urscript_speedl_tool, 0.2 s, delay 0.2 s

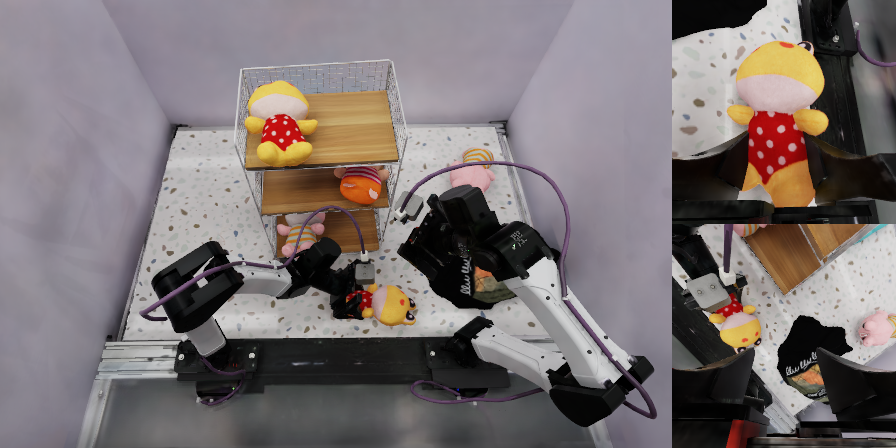R 180 728 340, -44 78 46, 53 -19 83, 88. L 55 936 274, 84 51 -18, -5 -26 -97, 66. Camera 980, -1 88 47, 100 1 0

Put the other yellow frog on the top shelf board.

speedl(in_tool([-0.028, 0.119, 0.021, -0.18, -0.02, 0.18]), a=5) # right
rq_move(0) # right
speedl(in_tool([0.134, 0.014, -0.055, 0.30, 0.07, 0.05]), a=5) # left
rq_move(183) # left
